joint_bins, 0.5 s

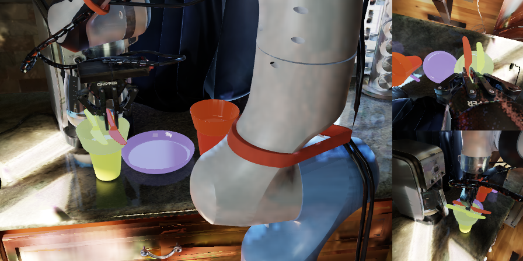R joints 6 -3 26 -132 1 130 20, 428 271 140, 0 -1 -100, -19 98 -1, 17. Camera -485 170 639, 86 -9 -50, -10 -100 0

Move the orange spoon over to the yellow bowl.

128 128 128 128 128 129 128 93
